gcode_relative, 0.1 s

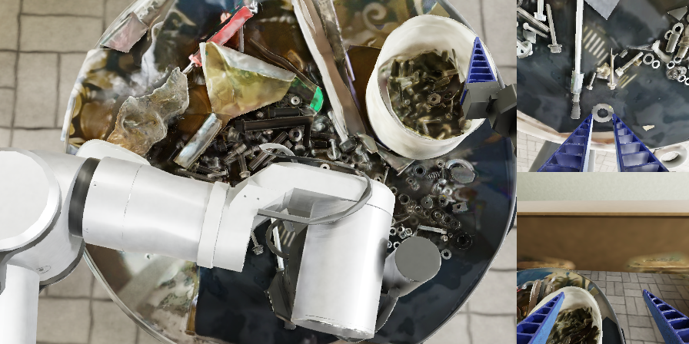R 536 -221 197, 94 15 -29, 15 -99 0, 103. L 263 -32 41, 0 -1 -100, 38 -93 1, 28. Camera 186 36 879, 26 2 -97, 9 -100 0

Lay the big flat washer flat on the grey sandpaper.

T2 G91 G1 X0.4 Y-0.6 Z1.0 A0.0 B0.0 C0.0 S18.9
